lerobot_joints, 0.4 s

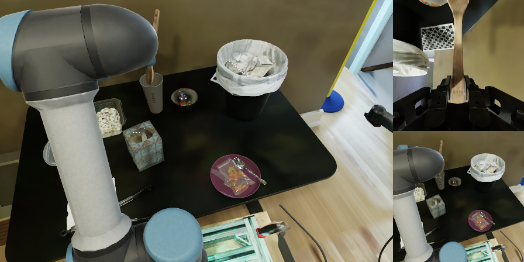R joints -179 -57 93 -168 -141 -140, 729 -40 352, 44 -76 -47, 86 50 0, 19. Camera -201 0 866, 64 -15 -75, -23 -97 0
{"j1.pos": -178.6, "j2.pos": -57.0, "j3.pos": 93.0, "j4.pos": -168.4, "j5.pos": -140.7, "j6.pos": -139.6, "grip.pos": 22}

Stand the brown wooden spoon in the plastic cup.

{"j1.pos": -178.7, "j2.pos": -48.7, "j3.pos": 95.7, "j4.pos": -179.4, "j5.pos": -140.7, "j6.pos": -139.7, "grip.pos": 0}
